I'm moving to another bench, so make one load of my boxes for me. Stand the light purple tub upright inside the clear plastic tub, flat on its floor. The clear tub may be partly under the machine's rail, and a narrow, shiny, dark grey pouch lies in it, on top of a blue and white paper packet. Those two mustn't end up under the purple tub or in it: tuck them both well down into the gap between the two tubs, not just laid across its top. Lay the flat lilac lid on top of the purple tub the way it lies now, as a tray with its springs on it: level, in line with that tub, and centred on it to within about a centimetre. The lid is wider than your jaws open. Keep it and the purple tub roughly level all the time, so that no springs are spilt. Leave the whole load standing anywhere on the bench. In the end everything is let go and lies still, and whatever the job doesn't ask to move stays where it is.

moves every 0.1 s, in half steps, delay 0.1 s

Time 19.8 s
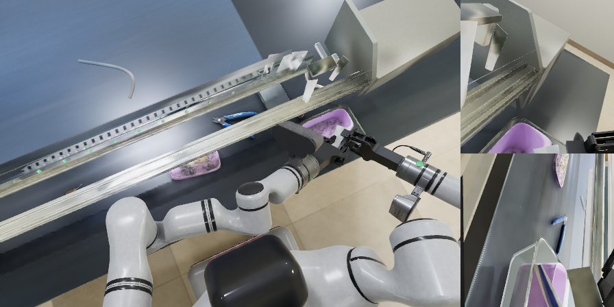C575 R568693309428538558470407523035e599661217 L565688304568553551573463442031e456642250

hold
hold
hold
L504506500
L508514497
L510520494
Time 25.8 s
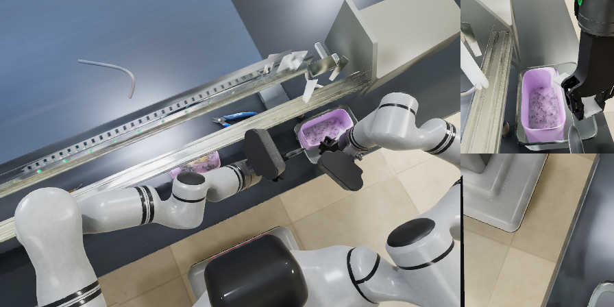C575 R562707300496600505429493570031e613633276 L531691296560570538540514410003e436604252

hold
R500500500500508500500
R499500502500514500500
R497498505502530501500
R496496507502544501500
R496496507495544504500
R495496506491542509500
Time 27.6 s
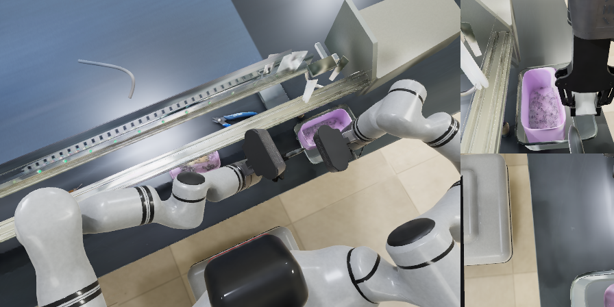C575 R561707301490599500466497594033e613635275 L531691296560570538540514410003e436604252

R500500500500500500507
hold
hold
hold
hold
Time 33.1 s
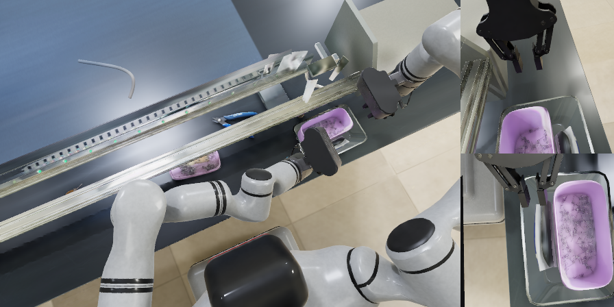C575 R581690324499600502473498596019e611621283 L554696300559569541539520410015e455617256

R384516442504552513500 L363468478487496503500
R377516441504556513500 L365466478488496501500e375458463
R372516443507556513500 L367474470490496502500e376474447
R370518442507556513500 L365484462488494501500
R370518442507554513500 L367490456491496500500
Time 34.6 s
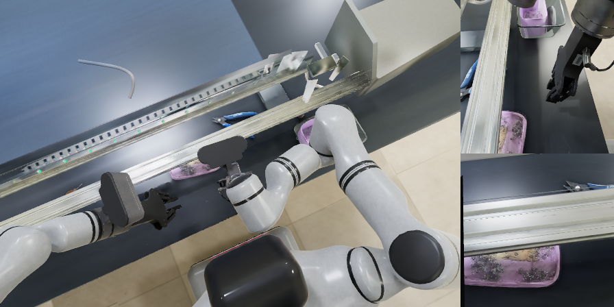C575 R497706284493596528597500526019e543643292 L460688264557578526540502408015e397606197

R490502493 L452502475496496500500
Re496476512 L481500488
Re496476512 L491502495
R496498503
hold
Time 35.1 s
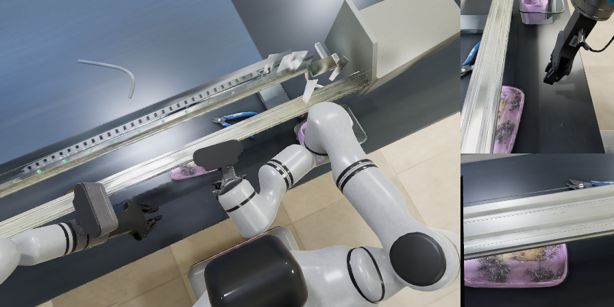C575 R495707284492595529597500525019e540641292 L454689261556579526541500409015e397605191

hold
hold
hold
hold
hold
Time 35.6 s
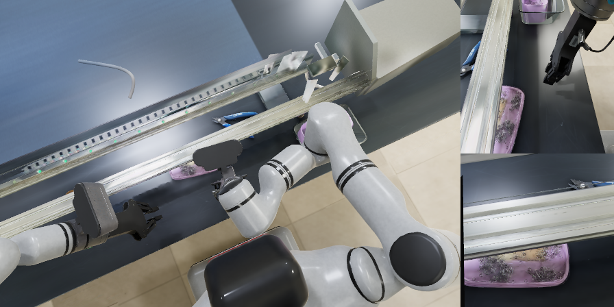C575 R495707284492596528597500525019e540641292 L454689261556579526541500409015e397605191

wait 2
R494504512
R489506526503500499500
R481514551506500501500
R472520567506500501500
R474526568e512490511
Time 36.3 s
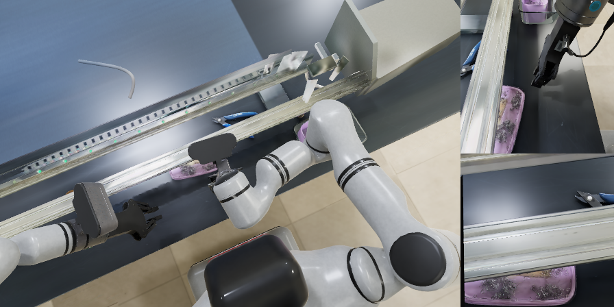C575 R491710292492595531596500527019e541640293 L454689261556579526541500409015e397605191

R476528560
R484526539
R491522522
R496522507
R498520504
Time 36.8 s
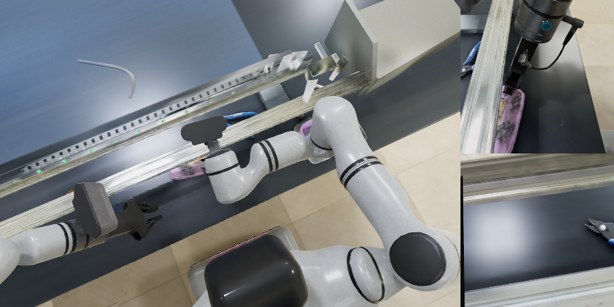C575 R487716301492594532597500525019e543640294 L454689261556579526541500409015e397605191

R500516500500500500493
R503516499498500499494
R505514498498500499485e505512496
R500500500500500500488
R500500500
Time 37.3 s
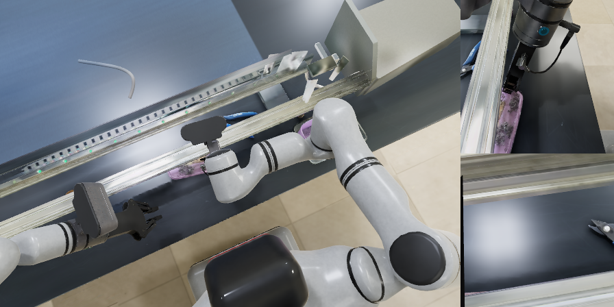C575 R487717302491594532597500526004e543640294 L454689261556579526541500409015e397605191

R501490498
R501490498
R499492502
hold
hold
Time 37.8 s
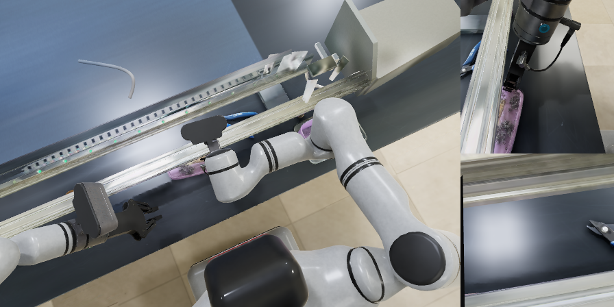C575 R487715302491594532597500526004e545640294 L454689261556579526541500409015e397605191

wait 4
R513494497
R528486494
R568472495500498500498
R598460494500496500498
R620460519501498498497
R626464540501496498497
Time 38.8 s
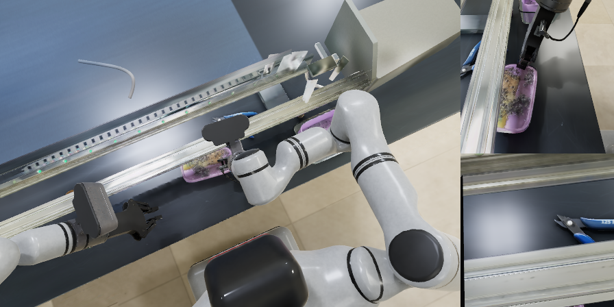C575 R504707300489594531595501530004e560638297 L454689261556579526541500409015e397605191

R631468552501498498497e646482501
R630470554499498497497e653480482
R633480551497498496497
R636486550496498498497
R638494547500500500497
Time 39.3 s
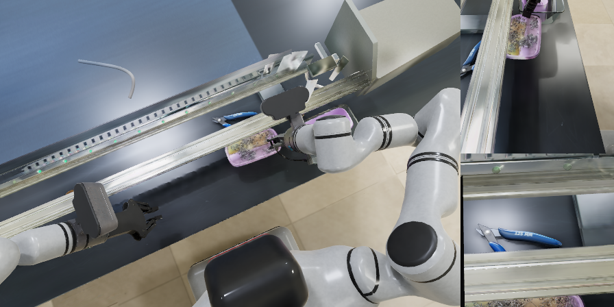C575 R534700313488595530593501537004e594631291 L454689261556579526541500409015e397605191

R642500544502500501497
R642504539e610468388
R643504540498502499497e580472393
R620508528498500499497
R603508524
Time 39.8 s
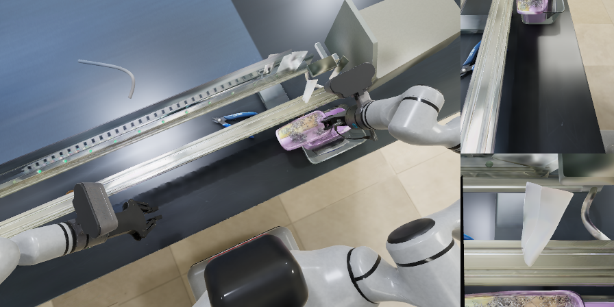C575 R567699324486594531591500542004e620623270 L454689261556579526541500409015e397605191

R566510516
R544512511497502501498
R524514506
R519516507
R508512502
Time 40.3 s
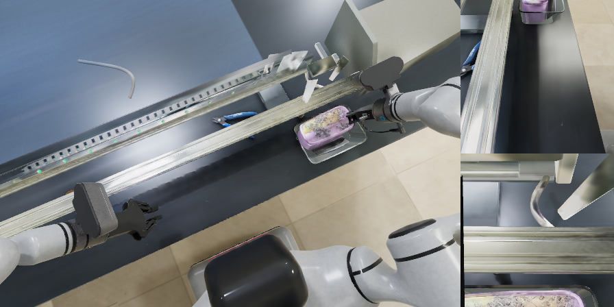C575 R578702328486594530591500542004e624621263 L454689261556579526541500409015e397605191

R503508499
R503504499
R503504499
hold
hold
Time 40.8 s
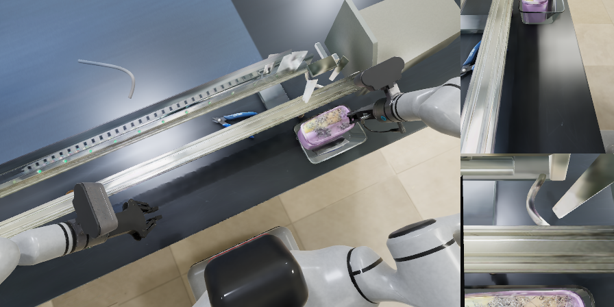C575 R578703328486594530591501541004e624621262 L454689261556579526541500409015e397605191

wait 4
R500498500500500500514
R500498500500500500510
R503480495500500500506
R506464492498500499500
R532444474484500492500
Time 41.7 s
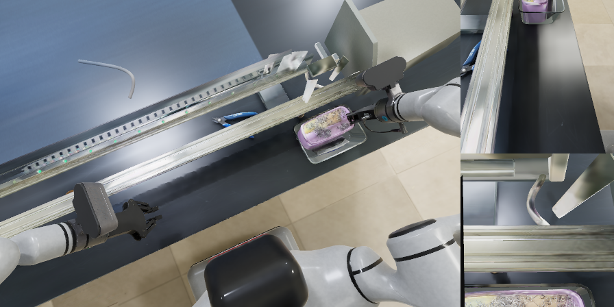C575 R578699327486595529591501541013e624618263 L454689261556579526541500409015e397605191

R551432454472500485500
R544440467475500487500
R530458477482500491500
R515478488491500495500
R505492496
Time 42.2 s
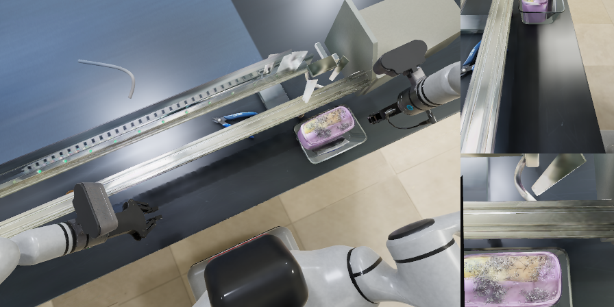C575 R588688319494599511591501541013e623607266 L454689261556579526541500409015e397605191

hold
hold
hold
hold
hold
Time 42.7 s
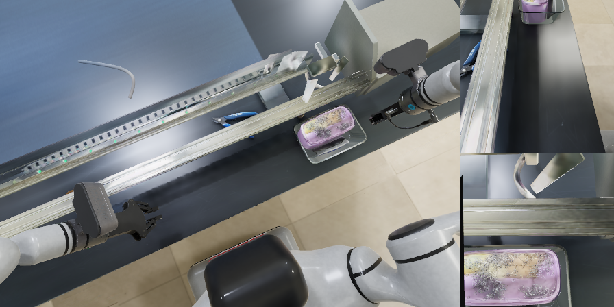C575 R588688319494599511591501541013e623607266 L454689261556579526541500409015e397605191

hold
hold
hold
hold
hold
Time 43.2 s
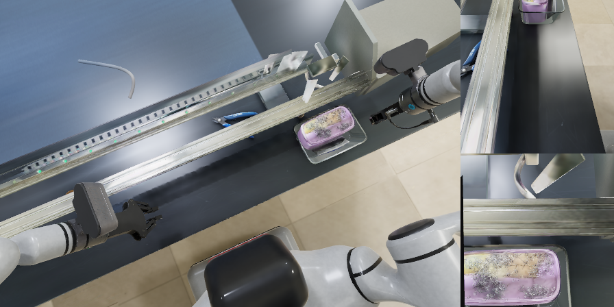C575 R588688319494599511591501541013e623607266 L454689261556579526541500409015e397605191

hold
hold
hold
hold
hold
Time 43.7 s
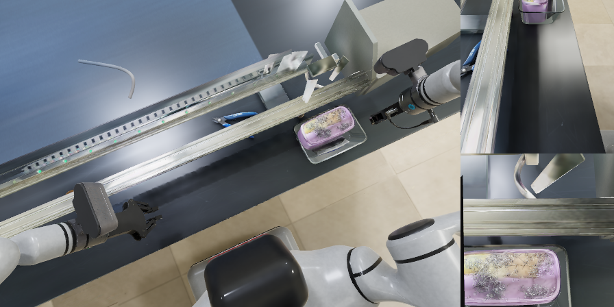C575 R588688319494599511591501541013e623607266 L454689261556579526541500409015e397605191

done
